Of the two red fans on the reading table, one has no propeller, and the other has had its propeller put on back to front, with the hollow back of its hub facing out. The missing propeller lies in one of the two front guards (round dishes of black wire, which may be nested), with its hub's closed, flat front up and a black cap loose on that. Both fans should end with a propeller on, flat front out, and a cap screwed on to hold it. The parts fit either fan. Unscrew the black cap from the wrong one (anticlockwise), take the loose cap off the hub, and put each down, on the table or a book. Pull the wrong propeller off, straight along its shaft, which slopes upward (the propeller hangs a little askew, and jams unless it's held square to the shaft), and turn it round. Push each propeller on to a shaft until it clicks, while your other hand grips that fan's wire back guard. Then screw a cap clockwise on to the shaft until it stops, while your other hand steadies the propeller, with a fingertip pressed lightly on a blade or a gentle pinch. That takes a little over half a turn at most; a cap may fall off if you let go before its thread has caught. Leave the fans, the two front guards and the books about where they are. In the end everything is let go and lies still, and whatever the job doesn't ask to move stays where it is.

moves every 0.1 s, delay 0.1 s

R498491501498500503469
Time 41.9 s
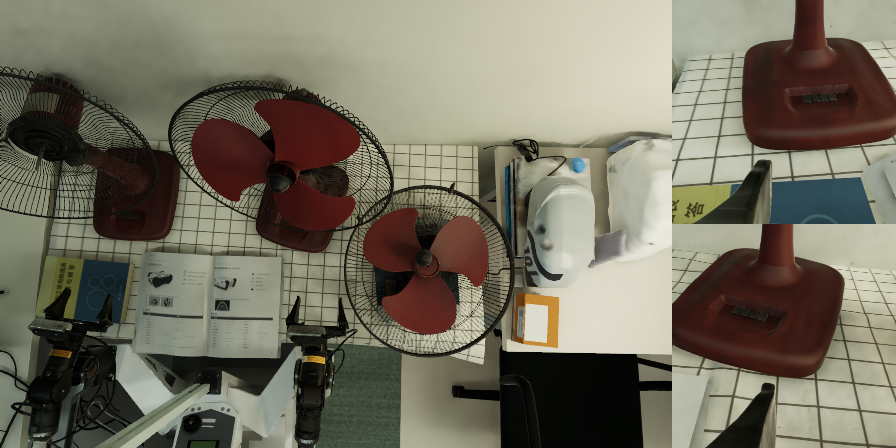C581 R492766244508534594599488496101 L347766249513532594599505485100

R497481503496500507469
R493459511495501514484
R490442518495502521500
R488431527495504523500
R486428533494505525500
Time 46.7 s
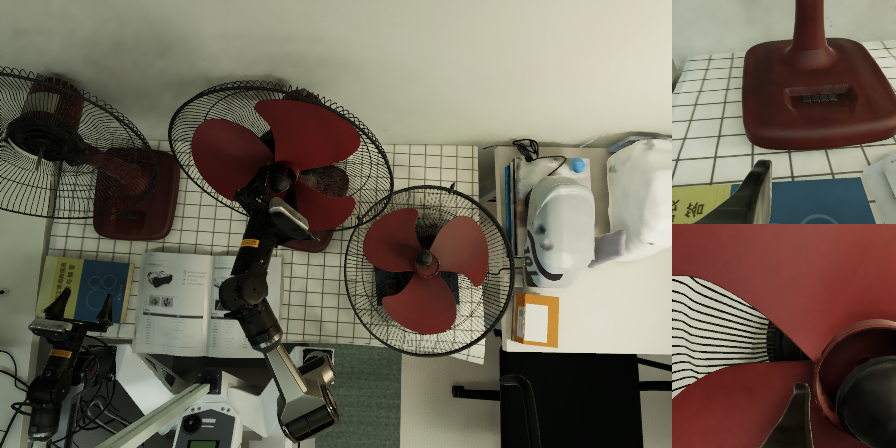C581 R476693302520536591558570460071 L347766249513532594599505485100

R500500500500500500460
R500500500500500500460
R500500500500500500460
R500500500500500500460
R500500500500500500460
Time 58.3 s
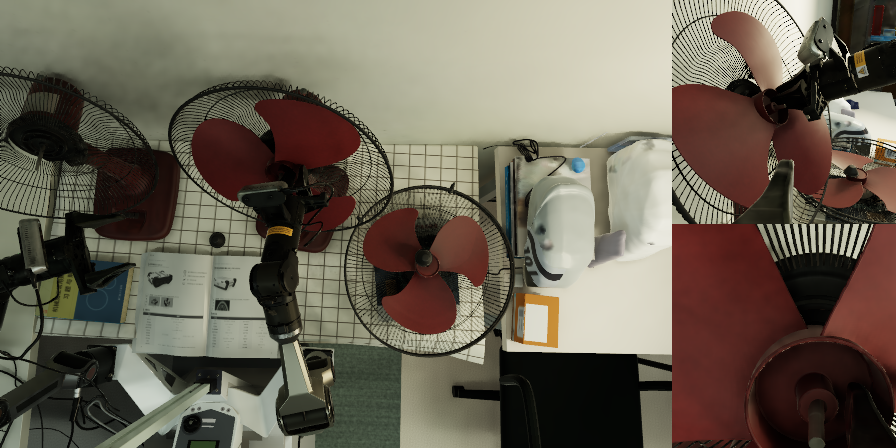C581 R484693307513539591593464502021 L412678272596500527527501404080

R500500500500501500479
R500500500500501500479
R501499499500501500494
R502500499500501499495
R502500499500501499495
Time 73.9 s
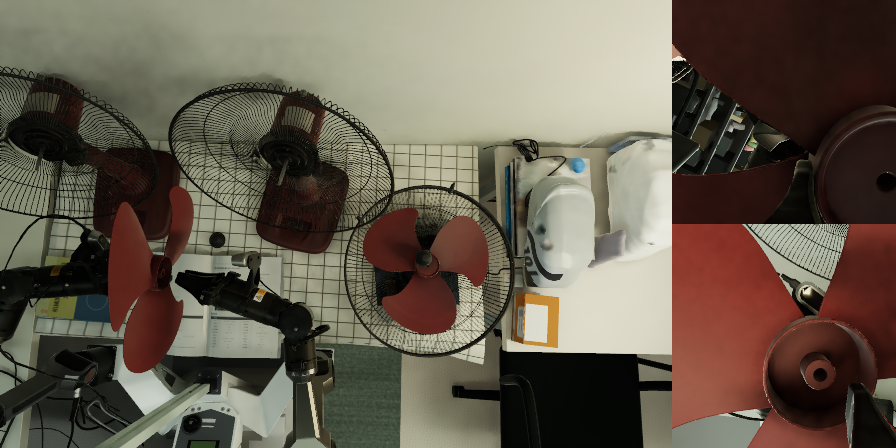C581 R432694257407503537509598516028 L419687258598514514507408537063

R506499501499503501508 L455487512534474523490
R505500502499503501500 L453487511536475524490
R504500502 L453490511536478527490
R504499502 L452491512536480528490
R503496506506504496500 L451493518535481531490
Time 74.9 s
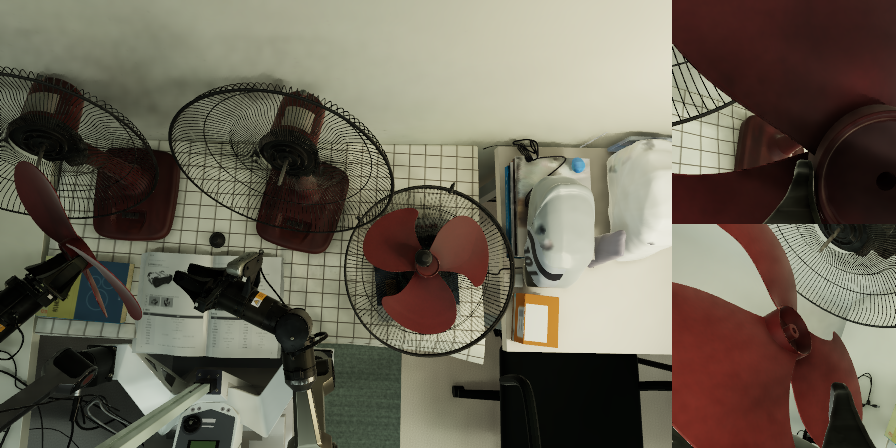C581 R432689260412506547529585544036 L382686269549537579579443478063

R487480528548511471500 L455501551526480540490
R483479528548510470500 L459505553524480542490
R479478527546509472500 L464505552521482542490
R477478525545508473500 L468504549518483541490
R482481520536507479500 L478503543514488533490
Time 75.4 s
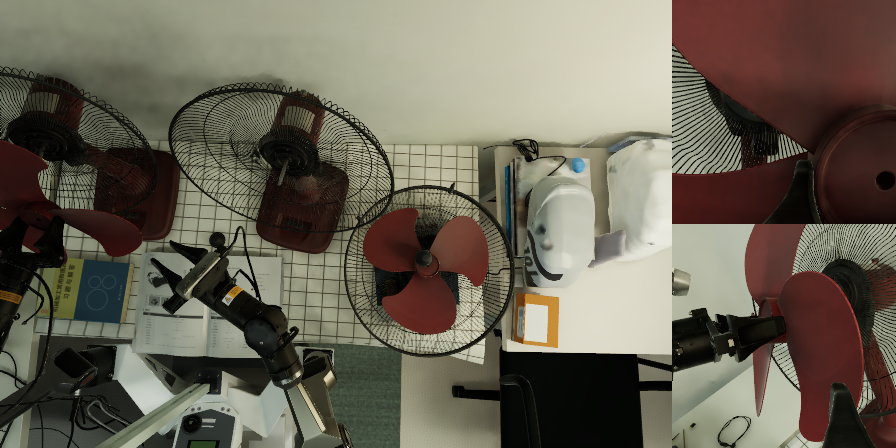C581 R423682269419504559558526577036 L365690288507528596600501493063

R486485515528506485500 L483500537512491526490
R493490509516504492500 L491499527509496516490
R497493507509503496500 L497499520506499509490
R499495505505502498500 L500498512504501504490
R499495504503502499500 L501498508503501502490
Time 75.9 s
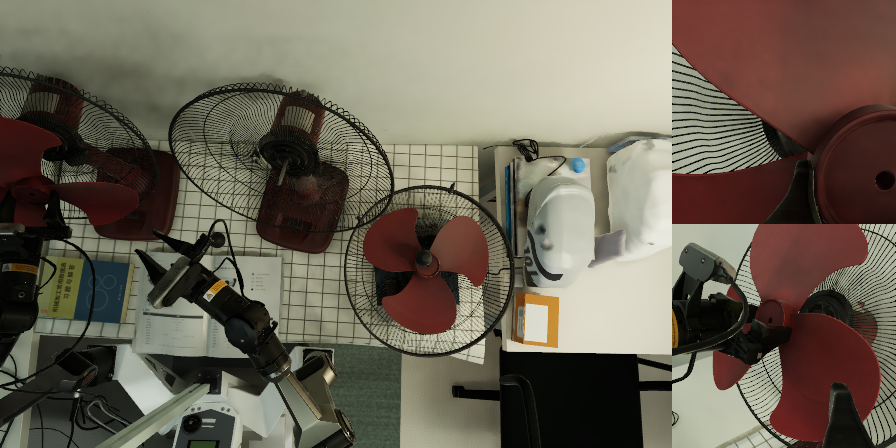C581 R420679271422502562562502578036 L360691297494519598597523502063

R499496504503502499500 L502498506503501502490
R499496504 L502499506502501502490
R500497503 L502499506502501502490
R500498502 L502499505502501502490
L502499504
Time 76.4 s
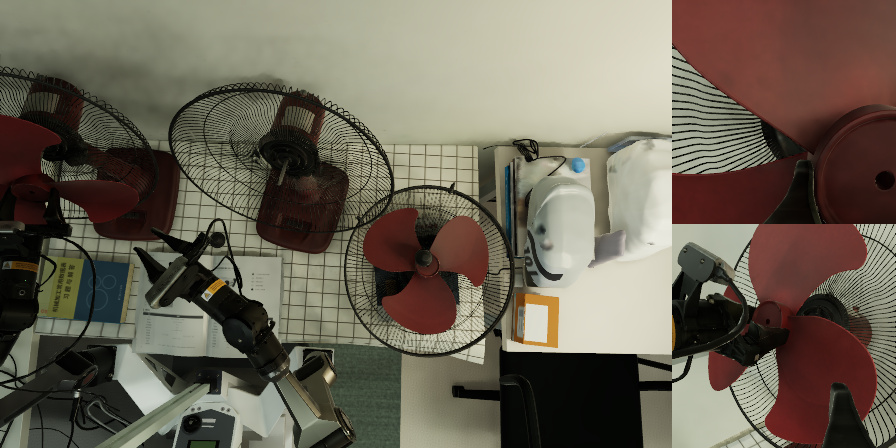C581 R420678272423501563563499577036 L361691298494518598597523501063

L501499503
hold
hold
hold
hold
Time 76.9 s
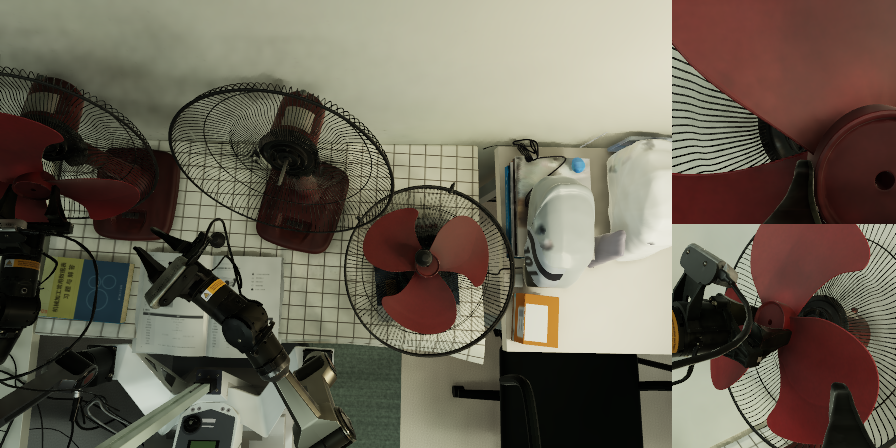C581 R420678272423501563563499577036 L361691299495517598597524501063

R497506505496501503500
R495513511493503505500
R490531523485508511500
R486549533477512516500
R485564539472518519500
R486571541470523521500
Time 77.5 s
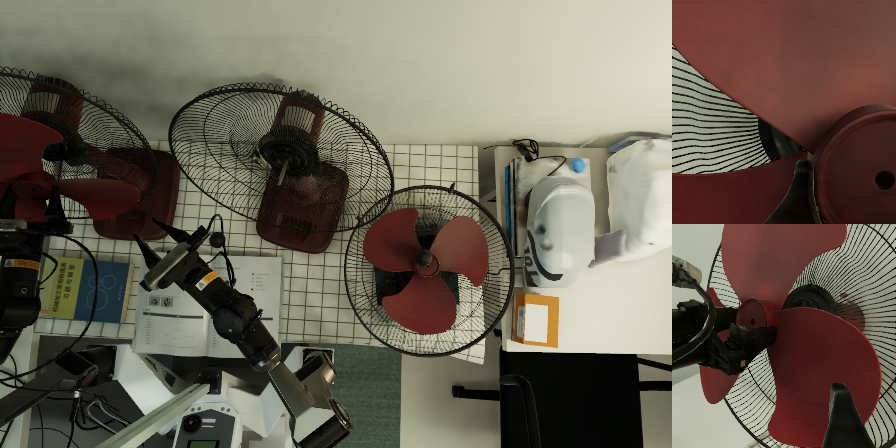C581 R415690282430503572570524567036 L361691299495517598597524501063

R487573539471527522500
R488574536472529522500
R481568530477528521500
R474562526481527520500
R472543522487521517500
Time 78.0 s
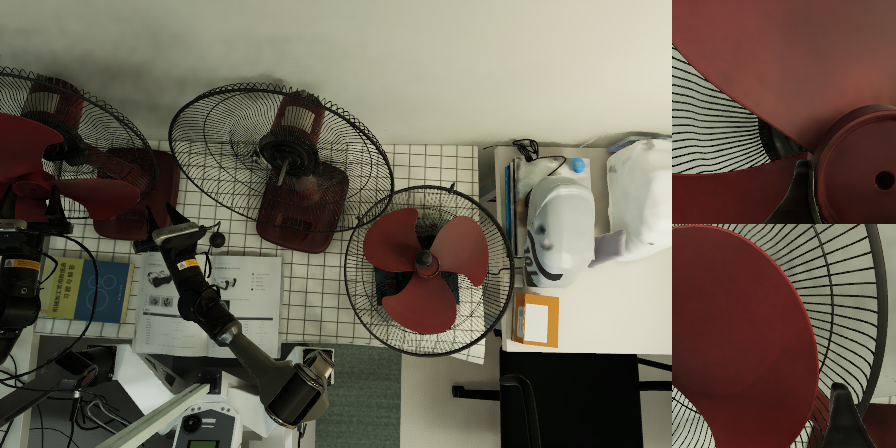C581 R406720296460517590574563522036 L361691299495517598597524501063

R474528519493516514500
R483514518497509508500
R491506518499504504500
R496502515
R500500512
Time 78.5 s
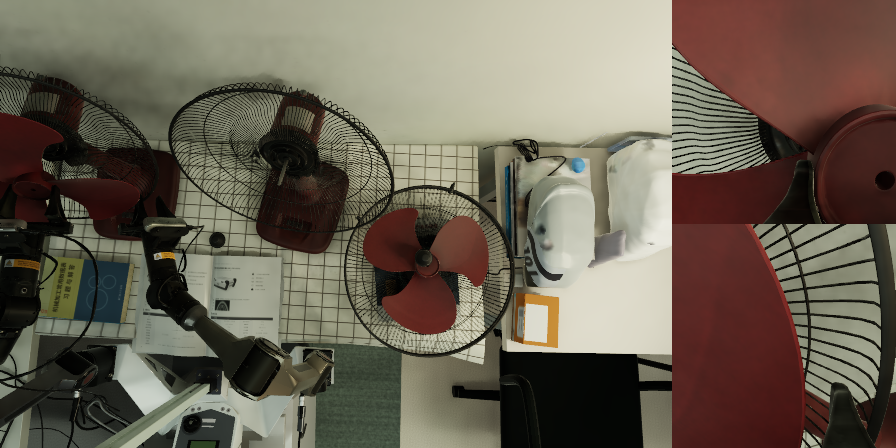C581 R397728303470518594568573508036 L361691299495517598597524501063

R500500507
R500501504
R499501502
R500501501
R500501501
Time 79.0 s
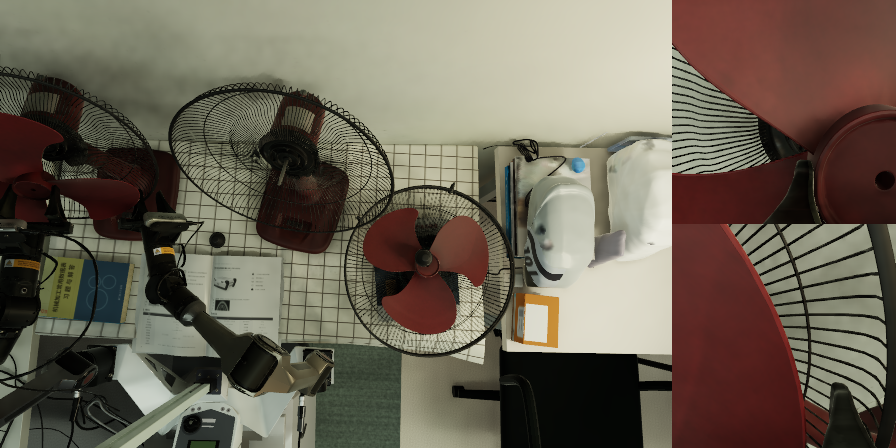C581 R398728305471518594568573507036 L361691299495517598597524501063

hold
hold
hold
hold
hold
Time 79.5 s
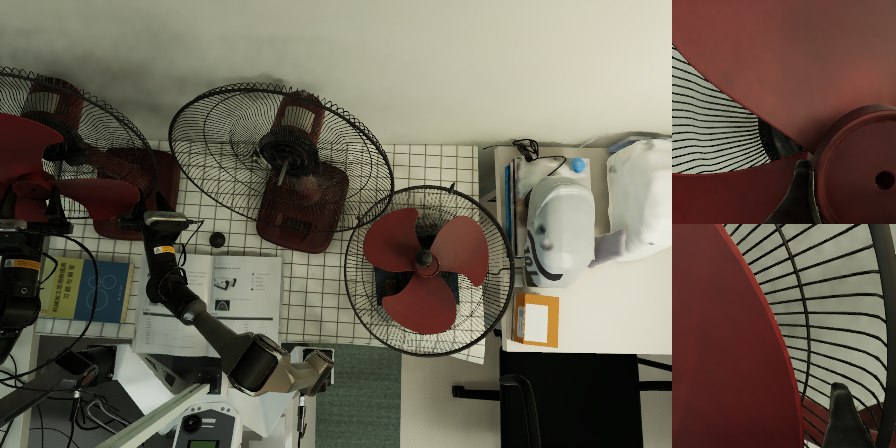C581 R397728305470518594568573508036 L361691299495517598597524501063

R500500500500500500464
R501500500500500500464
R500500500500500500480
R501501500500501500492
R501501500500501500493
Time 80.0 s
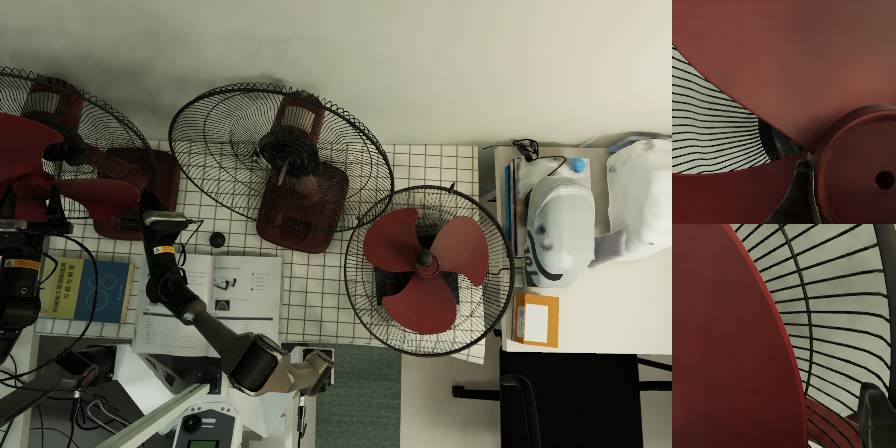C581 R397728305470518594568573508009 L361691299495517598597524501063

R501500500500501500492
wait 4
L499500502
L499501504
L498502509501500501490
L499503513
L500503515
L500503516
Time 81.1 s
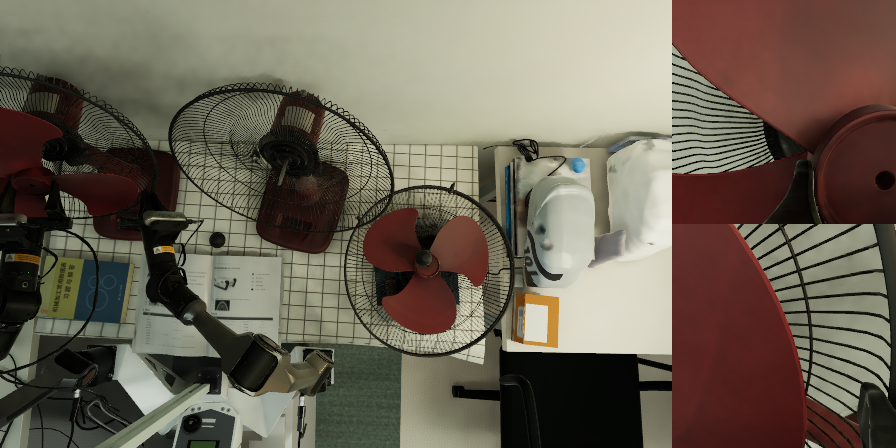C581 R397728305470518594568573508009 L359693303493517598597525502063

L500501514502501500490
L500500512
L500498511
L500498510
L501498510
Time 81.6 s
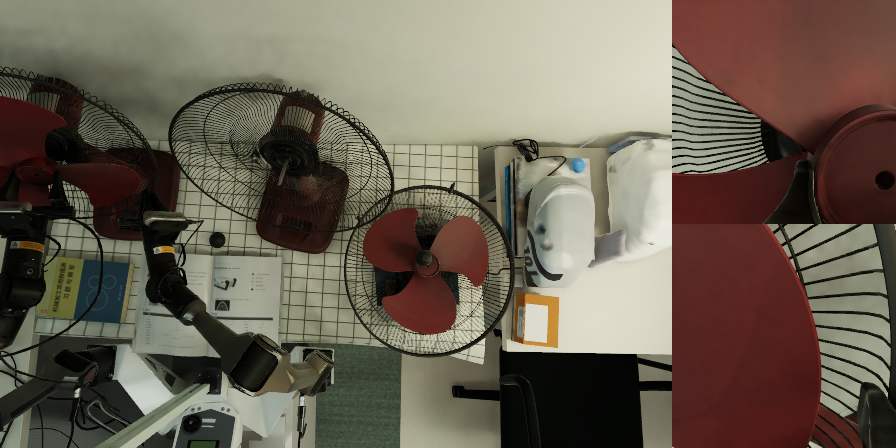C581 R397728305470518594568573508009 L359695308493517598597525502063

L501499510
L500501510
L499503511
L499503509
L499503509
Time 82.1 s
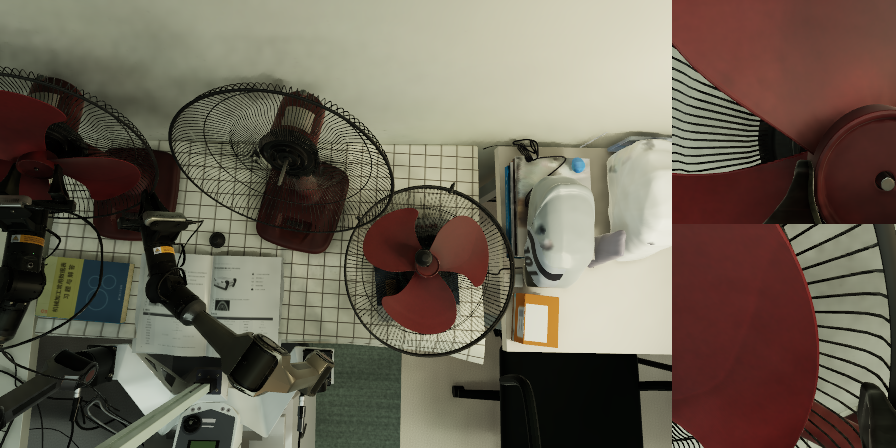C581 R397728305470518594568573508009 L359695311494516599597525502063

L499502507
L500501505
L500501505
L500501505
L500501505
L500501505
L500501505
L500501505
L500501505
L500501505
L500501505
L500501505
L500501505
L500501504
L500501503
L500501502
L500501500
L501500494500500500519
L501499488500500500519
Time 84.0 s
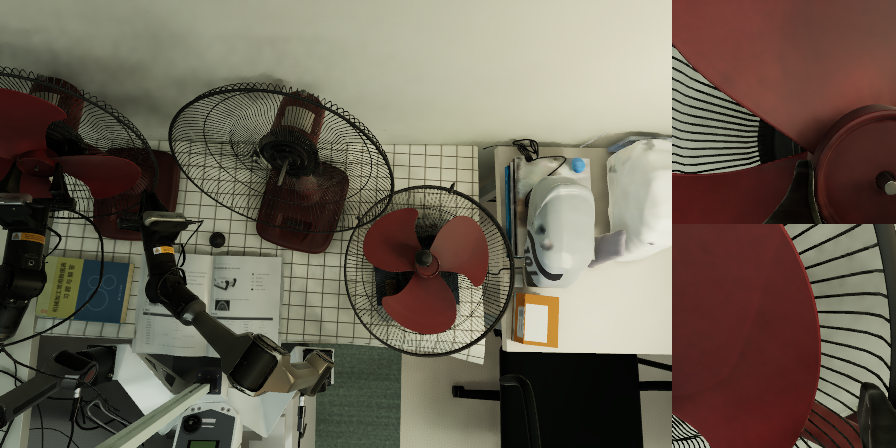C581 R397728305470518594568573508009 L359695311494516599597524502066

R502500497500500500519 L501498479500499500516
R502499493500500500519 L501498470
R508499485499499500513 L500500474
R509498477499497500500 L500502480498499500500
R523503472497495500500 L507512483493500501500
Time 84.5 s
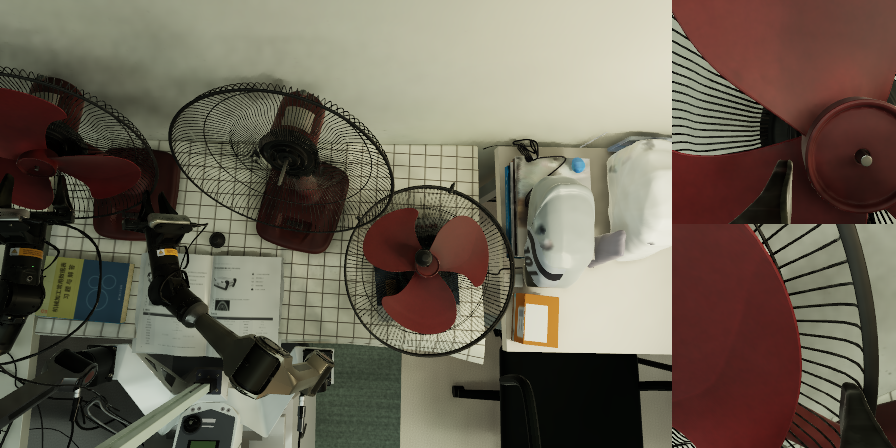C581 R402728303473519594568573505026 L360693303494514599597524502082

R535509470496494500500 L515521483489502502500
R547517467493490500500 L526536476482504503500
R554522466491487500500 L533545471477506504500
R557527465488484498500 L536553468473507506500
R556530462486482497500 L537556468471507507500
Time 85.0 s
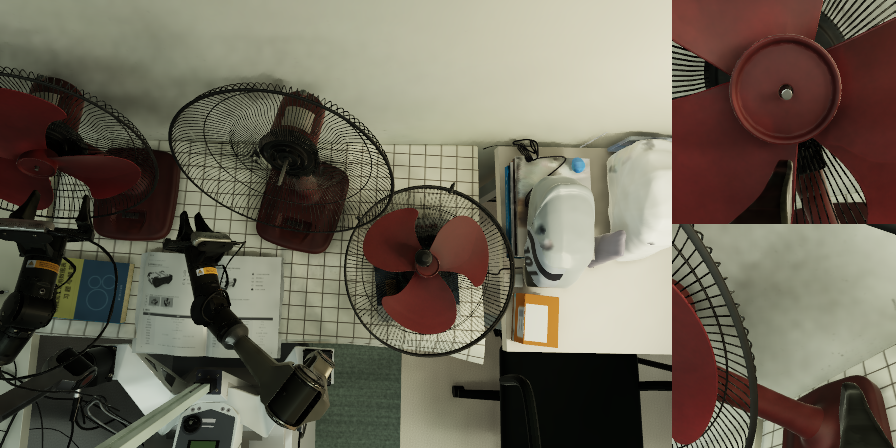C581 R426734291467528590568574502026 L371705294500535594596527490082

R556532462484484494500 L539559471470507508500
R557533461483486492500 L541561473470508509500
R559531464482490490500 L541562476471508510500
R562530466481494489500 L541562478472508511500
R567529468479501488540 L540562482473509512500
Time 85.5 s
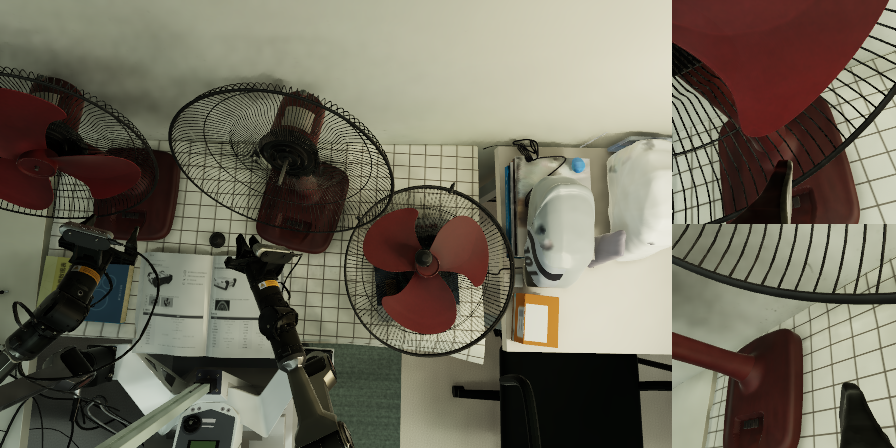C581 R456745279461548579573568494026 L387728285502568573590530469082

R570527469478504488540 L539562484474510512500
R571522470478509490528 L538563487476511512500
R572517471478511490509 L537564489477512511500
R573509472479513490500 L535565492477512509500
R574505473479515491500 L534565494477512508500
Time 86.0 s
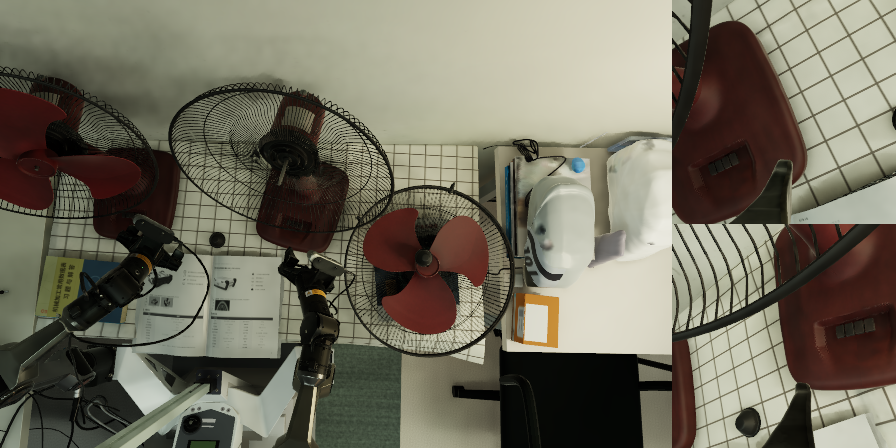C581 R489753269484572567577552463070 L402753282498588548579530447082

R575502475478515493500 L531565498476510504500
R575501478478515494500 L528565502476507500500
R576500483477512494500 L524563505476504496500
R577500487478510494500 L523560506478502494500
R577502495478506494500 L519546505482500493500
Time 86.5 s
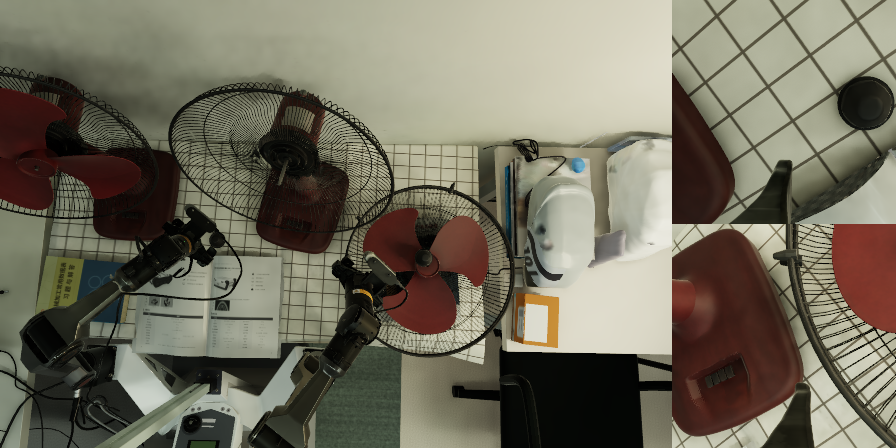C581 R523752262507588547570529434070 L413780284500598517574512434082

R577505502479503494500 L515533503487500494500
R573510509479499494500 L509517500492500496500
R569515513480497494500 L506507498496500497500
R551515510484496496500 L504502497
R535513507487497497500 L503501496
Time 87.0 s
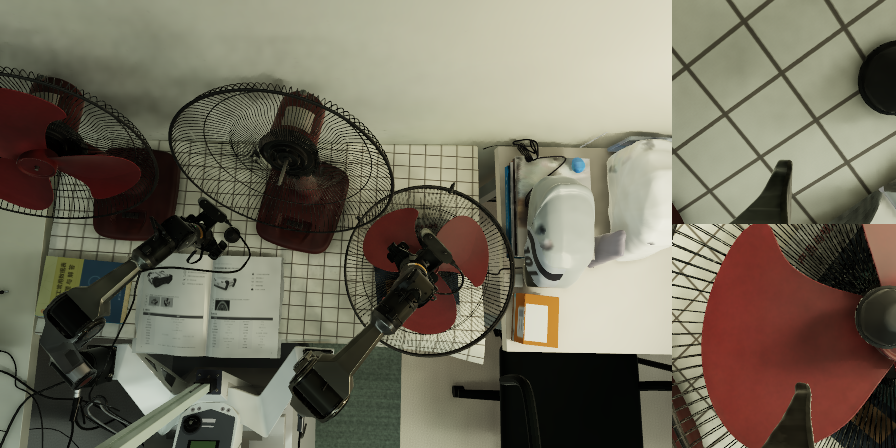C581 R554756268518595524569506428070 L416789286504600507576501435082

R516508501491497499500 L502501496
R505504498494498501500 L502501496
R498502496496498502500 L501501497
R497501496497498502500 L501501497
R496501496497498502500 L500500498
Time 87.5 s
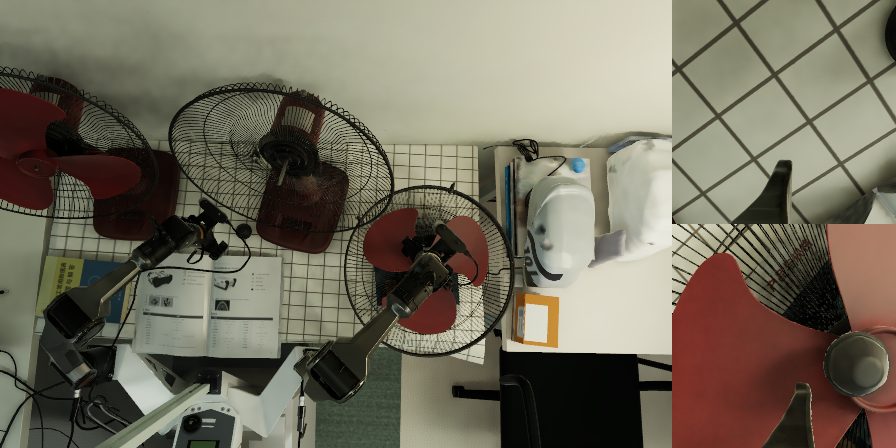C581 R559758269519596520570501428070 L417789285505600506575500434082

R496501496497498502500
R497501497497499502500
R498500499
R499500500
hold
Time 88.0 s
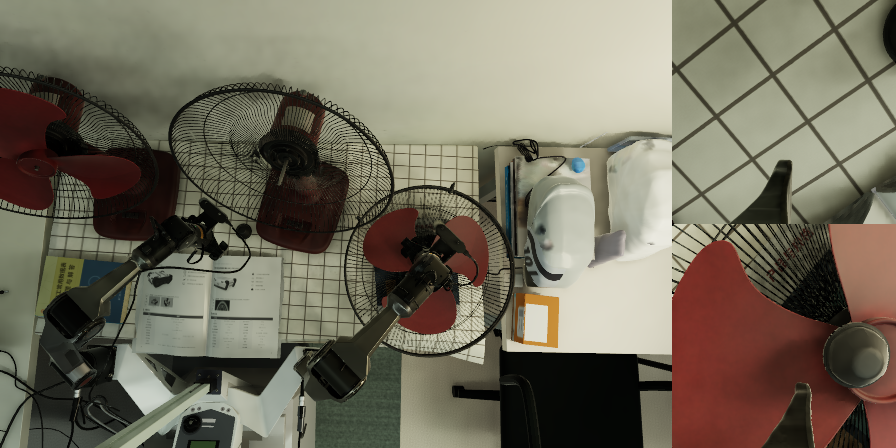C581 R558758268517597518571501429070 L417789285505600506575500434082

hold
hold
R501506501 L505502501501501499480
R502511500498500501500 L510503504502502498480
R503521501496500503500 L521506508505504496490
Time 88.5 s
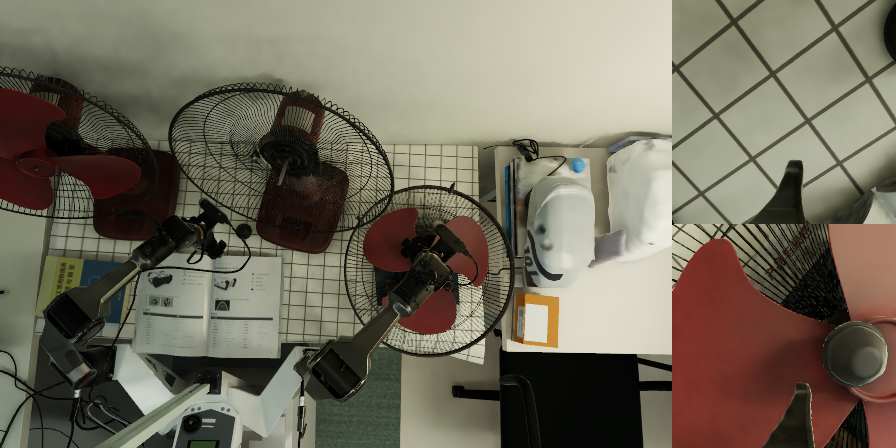C581 R559759268517597517571500429070 L417789285506600506575500434063

R504529501495501505500 L533508512507506494500
R504530502496501505500 L542510514508507492500
R504526502496501504500 L545510515509507492500
R504522502497501503500 L538513513506506495500
R504519503498501502500 L532515511503505498500
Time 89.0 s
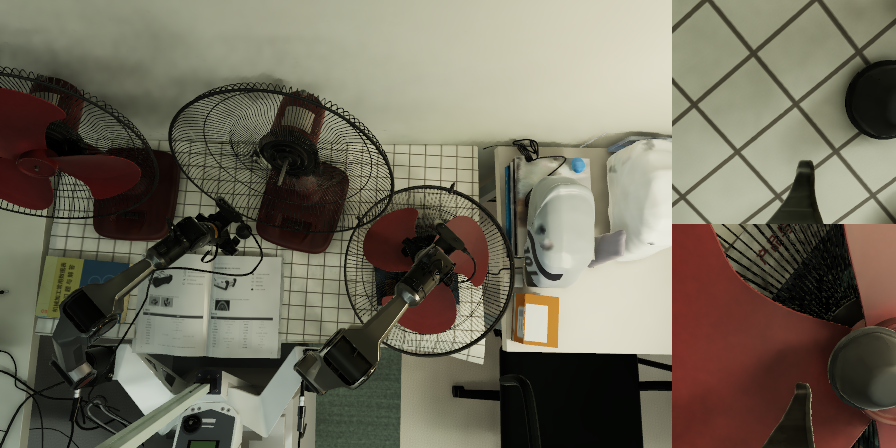C581 R559770268509599509571500429070 L430794290514598513570500429062

R504513503 L521517508500503501500
R505509503500501500500 L512518505498502503500
R504504503 L505514502497501503500
R503502502 L503510500498501502500
R503500502 L503506500
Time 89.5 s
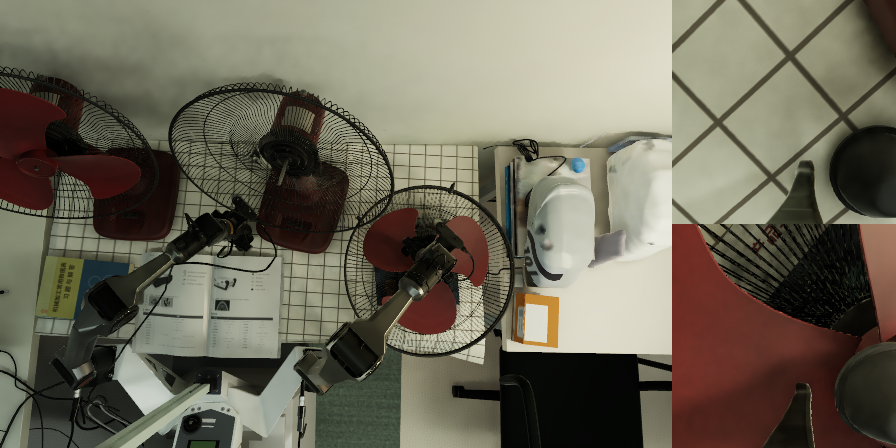C581 R560774269507600507571500429070 L435801292512599511568500427062

R503499502 L503503501
R503499502 L503501501
R502500502 L504500501
R502500501 L504500501
L503500500
L502500499
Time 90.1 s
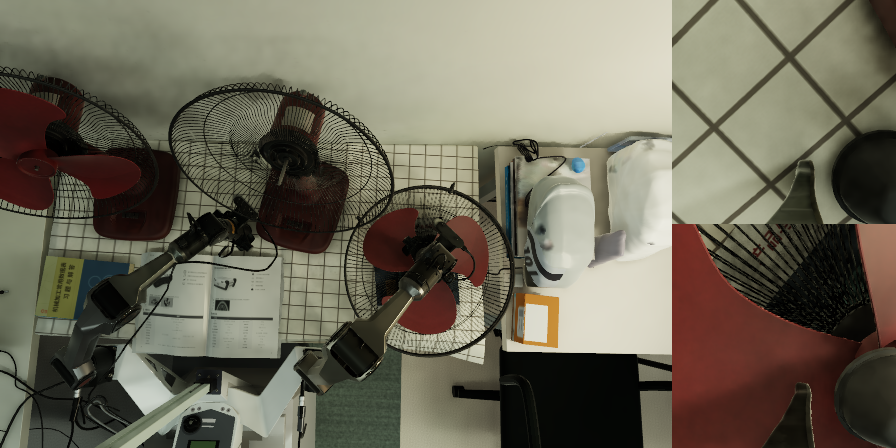C581 R560774269508599508571500429070 L435802292512599511568500427062

hold
hold
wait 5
R500500499500500500460 L500500500500500500460
R500500499500500500460 L500500500500500500460
R500500499500500501460 L500500500500500501460
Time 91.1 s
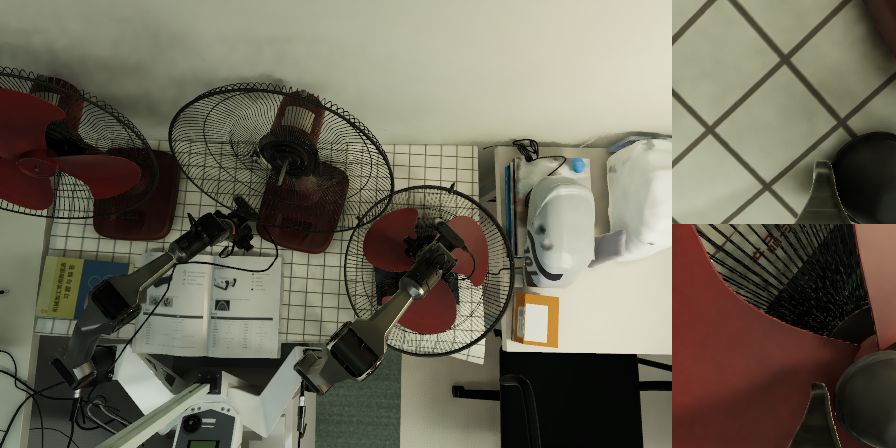C581 R560774269508599508570500429046 L435802292513599511568500427045

R500500500500500501460 L500500500500500501460
R499500500500499500460 L500500500500500500460
R499500500500499500460 L498500500500500501460
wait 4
R499496500501500499490 L496498499
R498492500502500498490 L492496498
R497482498505500496490 L483495495500498500490
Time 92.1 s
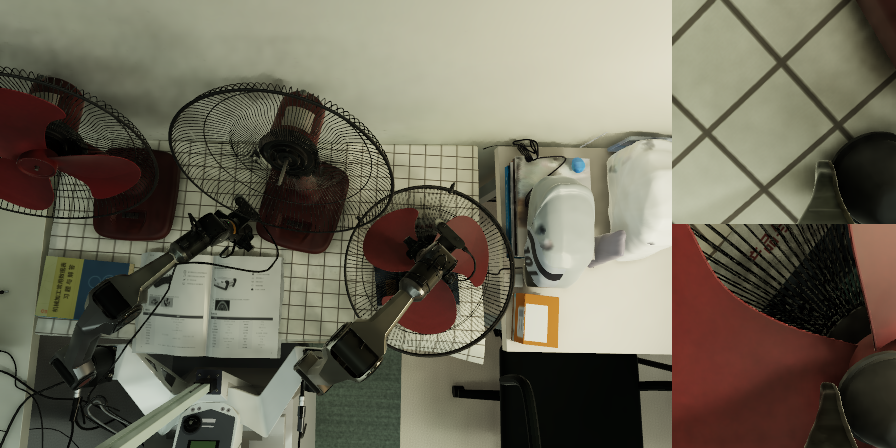C581 R560774269508599508570500429046 L435802291512599511568500426045

R496473498507500493490 L475493493500497500490
R486470493507498492490 L472494493501496499490
R477471489506497493490 L470495496502495498490
R459479480503494495490 L474497498502495498490
R446485474501492496490 L479498499502495498490
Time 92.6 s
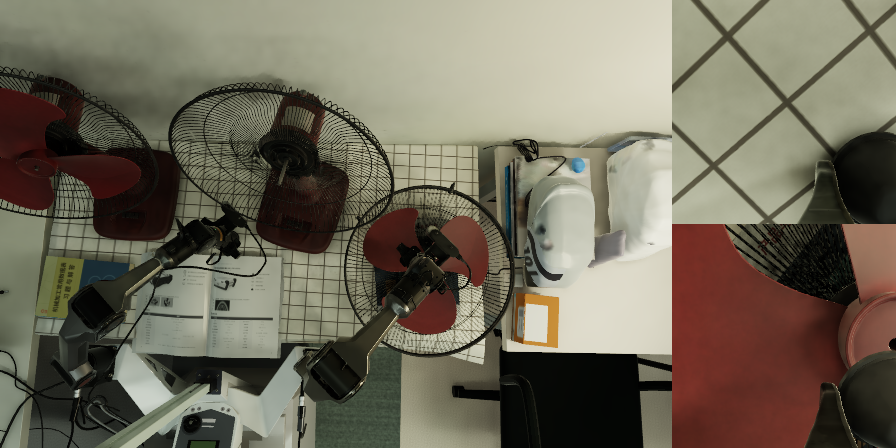C581 R552763264516598515572499430046 L424802286510599509570500428045

R437488471500489497490 L486498501502496498490
R434488472501487498490 L490498502502497498490
R431489475501484499490 L493498503502498498517
R428491476501482500490 L495498504502498498517
R426499478500478502490 L496497504500492499514
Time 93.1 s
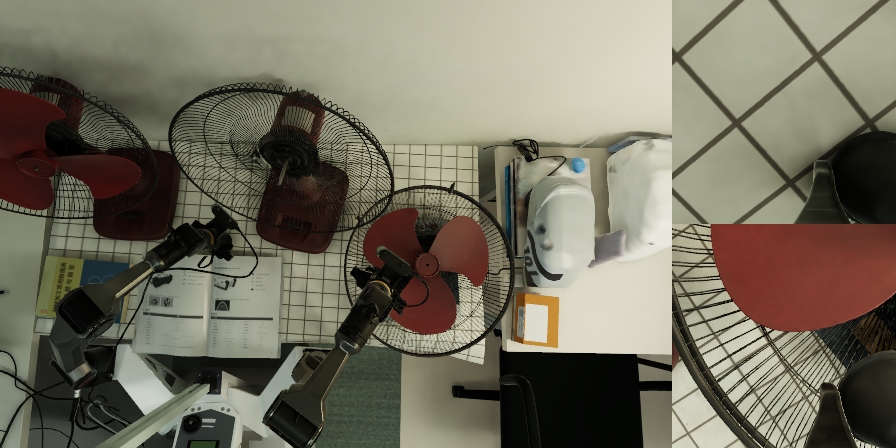C581 R524758253515597521585498447046 L421802285510599510571500430060

R426506479499475503490 L497497504498486499500
R429520481496472503490 L497497504495472501500
R431530482495471503490 L497498504492461502500
R439543482493471502490 L496501502490454503500
R447550485494471501490 L496503501490453504500
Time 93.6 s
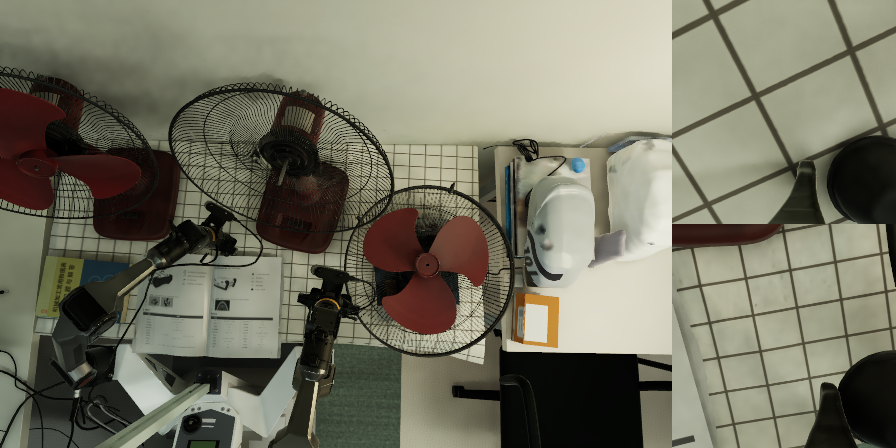C581 R494768244503598518599499486046 L421801286506600507592497461061

R458557487495473501490 L496503501493463503500
R465561487495475500490 L496504501495474502500
R475558490497481500490 L497503501497486501500
R482554493498485500490 L497503502498492500500
R490541499500492500490 L497502502499496500500
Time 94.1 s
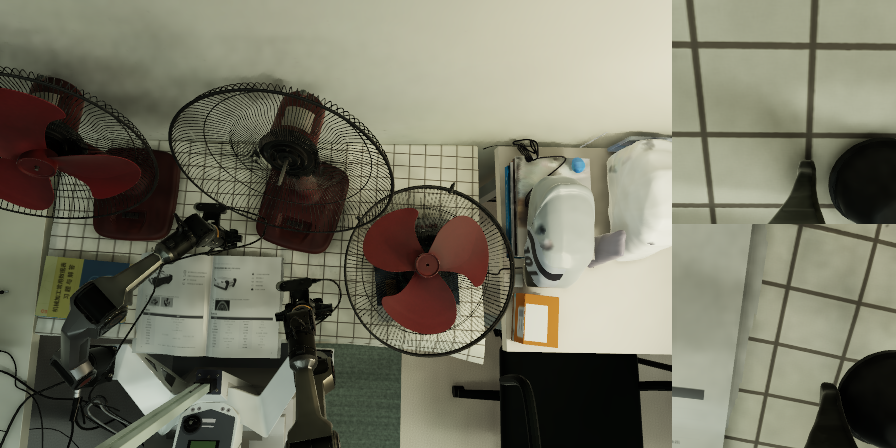C581 R481792237499599511598499520046 L421802286501600502600499493061

R494531503501496501490 L498502502
R497519504 L498502502
R498511503 L498502502
R498505502 L498502501
R499503500 L498502501
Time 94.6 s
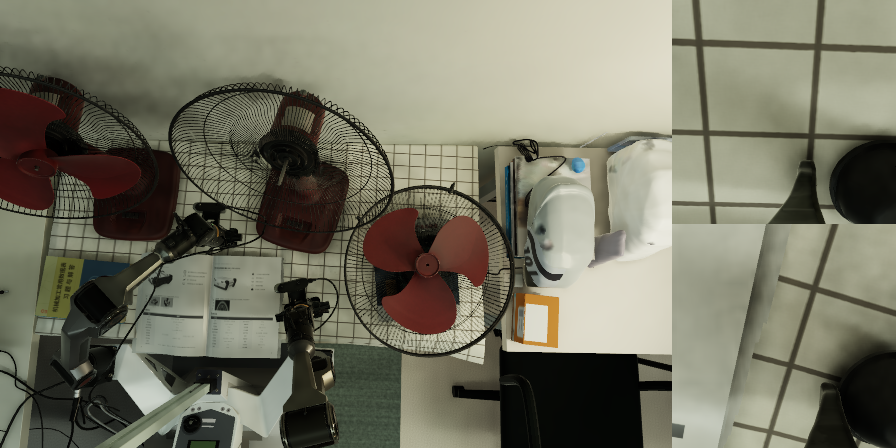C581 R480800238498599512597499523046 L420802286501600502600499495061

R499502500 L498502500
R499502500 L499502500
R499502500 L499502500
L499502500
L499502500
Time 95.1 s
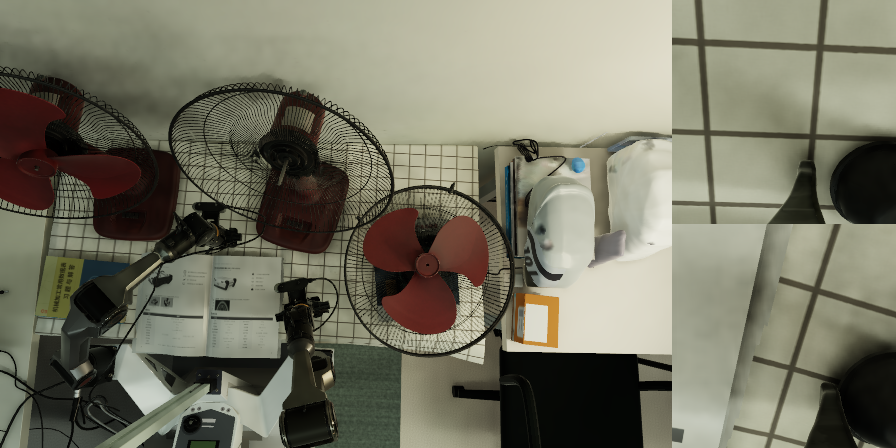C581 R479800238498599511597500523046 L420802286501600501600499496061

L499502500
L499502500
L499501500
L498501500
L499501500
hold
R500500500500500500519 L499501498
R500500500500500500519 L499501497
R500500500500500500516 L499501497500500500460
